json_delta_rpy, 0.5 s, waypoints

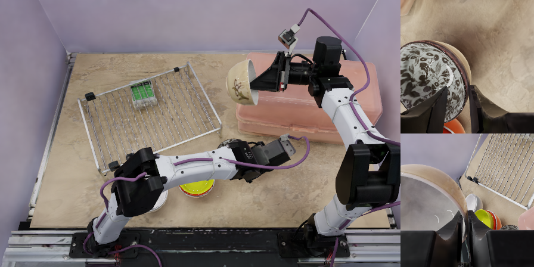R 370 -123 294, 20 97 -11, 52 -20 -83, 6. L 220 -120 85, 49 -23 -84, -79 -53 -32, 28. Camera -148 5 966, 48 2 -88, 0 -100 -2

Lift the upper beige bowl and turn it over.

{"right": {"position": {"x": -0.1, "y": 0.0, "z": 0.0}, "grip": 0.00}, "left": {"position": {"x": -27.5, "y": 22.0, "z": 41.3}, "rotation": {"roll": -2.6, "pitch": 3.0, "yaw": 0.6}, "grip": 0.75}}
